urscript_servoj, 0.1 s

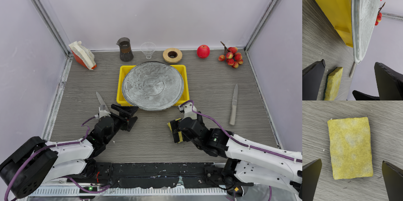R joints 60 60 32 -22 28 28, 183 -112 87, 69 27 -68, 37 -93 1, 84. L joints -36 66 3 43 -12 -94, 251 120 89, 86 -39 -33, 30 -13 95, 66. Camera -115 2 853, 50 5 -87, 5 -100 -3
servoj([1.0509, 1.0422, 0.5528, -0.3821, 0.4854, 0.4895]) # right
rq_move(0) # right
servoj([-0.6285, 1.1455, 0.0493, 0.7576, -0.2014, -1.6372]) # left
rq_move(54) # left

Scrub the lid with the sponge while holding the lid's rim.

servoj([0.9953, 1.0970, 0.4360, -0.1167, 0.3829, 0.3728]) # right
servoj([-0.6076, 1.4149, 0.0706, 1.1539, -0.1761, -1.6424]) # left
rq_move(57) # left
